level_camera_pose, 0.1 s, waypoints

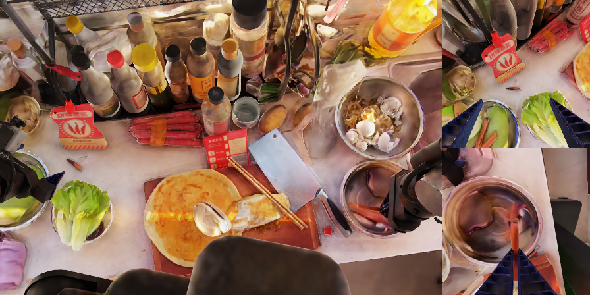R 353 987 82, -1 100 -9, -16 -9 -98, 8. L -365 897 175, 31 83 47, 84 -1 -54, 103. Camera 1096, 0 98 22, 100 0 0
R588747270499600491484491402008 L409724294531583547584499446103

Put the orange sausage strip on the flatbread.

R588747270499600492484492402000
